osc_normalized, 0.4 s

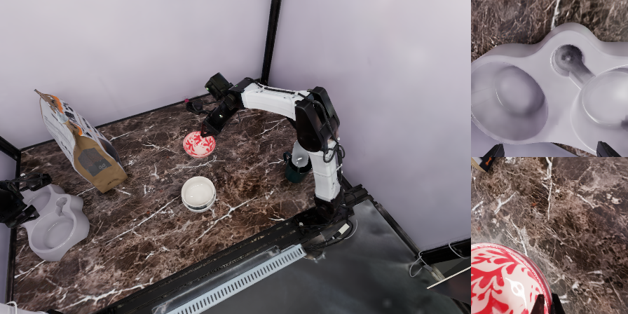R 423 -130 126, 19 57 -80, 71 -64 -29, 7. L 382 457 116, 21 0 -98, -88 -43 -19, 79. Camera -107 -3 779, 50 -24 -83, -42 -91 1

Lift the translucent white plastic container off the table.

[-0.559, 0.250, 0.200, 0.002, -0.072, 0.184, 1.00, 0.000, 0.000, 0.000, 0.000, 0.000, 0.000, -0.68]
